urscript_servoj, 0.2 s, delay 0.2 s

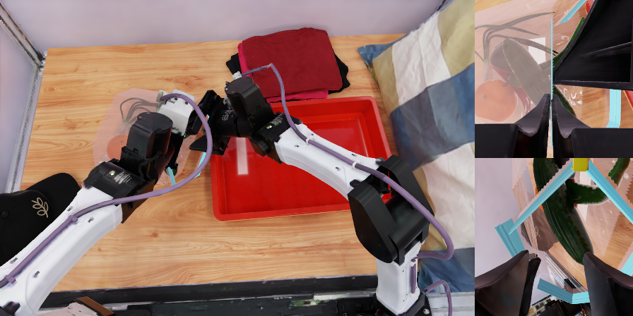R joints 36 119 88 -3 -25 72, 387 110 143, 34 79 -51, -18 -48 -86, 57. L joints -30 82 59 -15 -15 4, 368 147 166, 79 -16 -59, -34 -92 -21, 1. Camera 11 17 866, 40 -2 -92, -5 -100 0
servoj([0.6367, 2.0769, 1.5295, -0.0546, -0.4427, 1.2592]) # right
rq_move(92) # right
servoj([-0.5235, 1.4240, 1.0220, -0.2575, -0.2619, 0.0678]) # left
rq_move(251) # left

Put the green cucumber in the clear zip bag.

servoj([0.6089, 1.9645, 1.4580, -0.1067, -0.4662, 1.2413]) # right
rq_move(255) # left
